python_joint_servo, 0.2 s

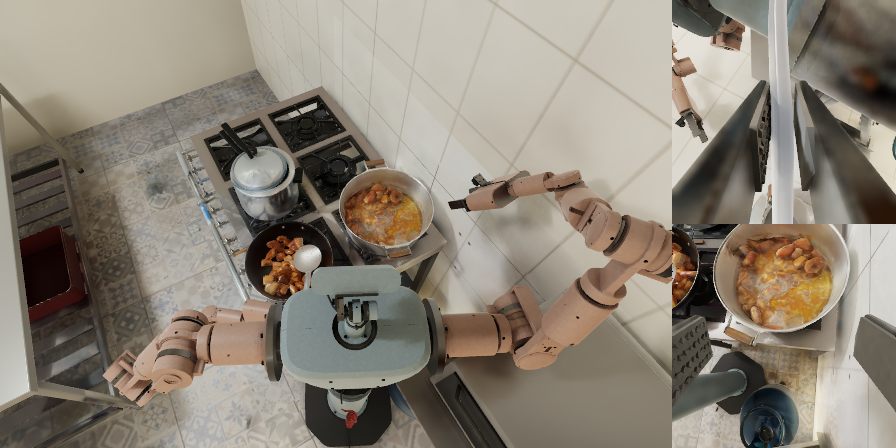R joints 74 82 61 111 47 50 -92, 417 -356 466, 42 38 -83, 55 -83 -10, 82. L joints -70 -48 -69 109 -133 -77 -6, 106 139 254, -22 -96 15, -47 -4 -88, 11. Camera -199 32 1391, 51 0 -86, -3 -100 -2
right.servo_j([1.285, 1.432, 1.069, 1.929, 0.813, 0.868, -1.604])
right.gripper.move(0.082)
left.servo_j([-1.215, -0.832, -1.199, 1.901, -2.317, -1.340, -0.110])
left.gripper.move(0.011)

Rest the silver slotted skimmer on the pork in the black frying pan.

left.servo_j([-1.127, -0.861, -1.195, 1.937, -2.277, -1.239, -0.077])
left.gripper.move(0.000)
